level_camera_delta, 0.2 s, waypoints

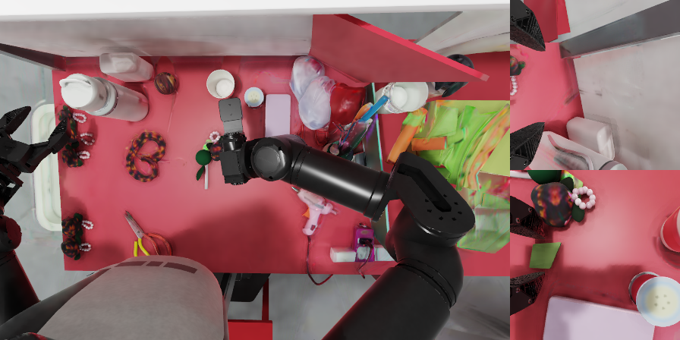R -64 831 -38, 0 100 0, 99 0 15, 45. L -537 723 76, 21 58 78, 97 0 -26, 92. Camera 848, -4 99 -10, 100 4 0

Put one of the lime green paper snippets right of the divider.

R500505499500500500501
